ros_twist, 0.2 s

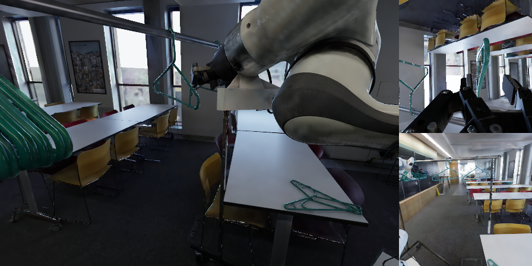R 470 413 712, 91 -13 -39, 16 99 3, 44. Camera 52 707 749, 79 -53 -30, -55 -83 1

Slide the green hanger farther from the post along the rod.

twist: {linear: {x: 0.131, y: -0.015, z: -0.051}, angular: {x: 0.00, y: 0.00, z: 0.00}}
gripper: {position: 0.044}
